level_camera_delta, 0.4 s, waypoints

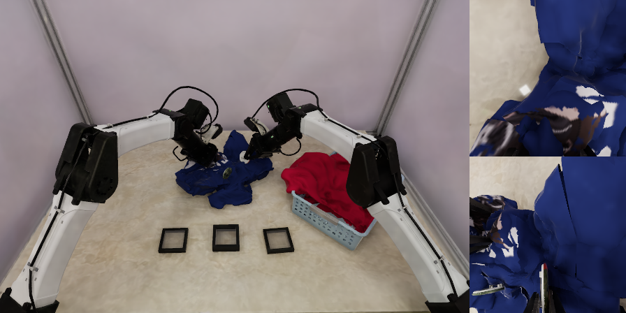R 44 571 686, -67 73 16, 66 48 58, 7. L -85 591 683, 33 87 36, 82 -8 -57, 37. Camera 648, 0 64 77, 100 0 0

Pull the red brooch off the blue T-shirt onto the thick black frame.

R494465519513500509493 L499504500499500501463
